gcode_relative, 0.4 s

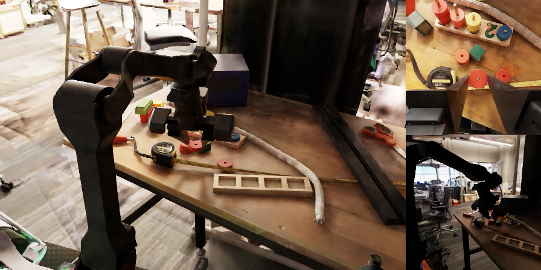R 376 33 60, 40 10 -91, 24 -97 0, 33. Camera -299 -334 519, 77 40 -50, 46 -89 0

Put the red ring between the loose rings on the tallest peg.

G91 G1 X27.4 Y13.9 Z13.4 A0.0 B0.0 C0.0 S26.4
